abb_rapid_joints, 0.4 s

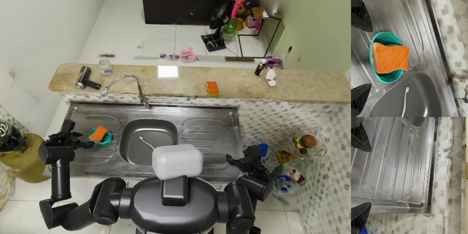R joints 20 -6 -28 -152 17 71 60, 368 -331 225, 76 24 -60, 26 -96 -5, 92. L joints 9 46 36 -109 -1 56 -73, 423 517 233, 58 -32 -75, -48 -88 1, 92. Camera -172 -10 1349, 57 2 -82, 4 -100 0
T_ROB_R: MoveAbsJ [19.8,-6.3,-27.8,-152.2,17.0,70.9,60.1], vmax, fine, tool0;
T_ROB_R: g_MoveTo 92.4;
T_ROB_L: MoveAbsJ [9.3,46.3,36.1,-108.8,-0.9,55.9,-73.5], vmax, fine, tool0;
T_ROB_L: g_MoveTo 92.4;

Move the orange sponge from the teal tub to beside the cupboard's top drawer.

T_ROB_L: MoveAbsJ [7.5,45.8,33.4,-107.5,-0.8,55.4,-71.5], vmax, fine, tool0;
